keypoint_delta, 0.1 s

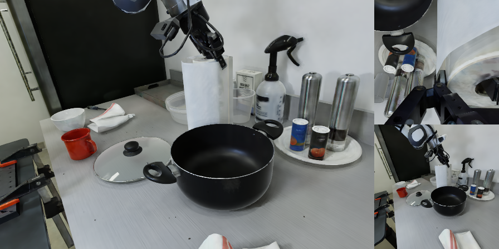R 74 123 633, 44 88 17, -36 0 93, 51. Camera 390, -4 43 90, 100 10 0

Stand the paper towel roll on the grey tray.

R499500500485499539515499461
